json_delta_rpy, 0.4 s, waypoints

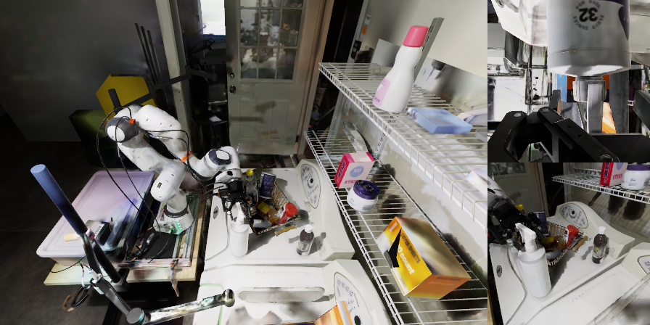R 346 -241 228, 16 -92 -37, 98 18 0, 71. Camera 333 -837 1004, 3 78 -63, 100 -4 0

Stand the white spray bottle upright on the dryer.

{"arm": {"position": {"x": -16.5, "y": 81.1, "z": 56.8}, "rotation": {"roll": -0.4, "pitch": -0.1, "yaw": -0.9}, "grip": 1.00}}
